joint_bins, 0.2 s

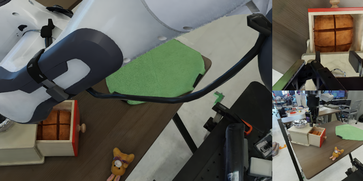R joints 14 37 4 -99 -2 140 -25, 653 204 138, 5 3 -100, -69 72 -1, 55. Camera 236 332 816, 35 -39 -85, -74 -67 0

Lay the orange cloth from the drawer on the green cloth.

127 126 128 126 127 126 128 157
